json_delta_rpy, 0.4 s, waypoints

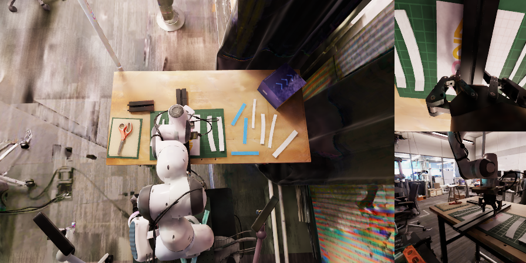R 556 15 12, 0 0 -100, -7 100 0, 65. Camera 225 -60 1308, 24 -1 -97, -3 -100 0

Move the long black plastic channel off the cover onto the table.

{"arm": {"position": {"x": 30.3, "y": 9.2, "z": 50.0}, "rotation": {"roll": -0.1, "pitch": 0.2, "yaw": 10.5}, "grip": 0.28}}
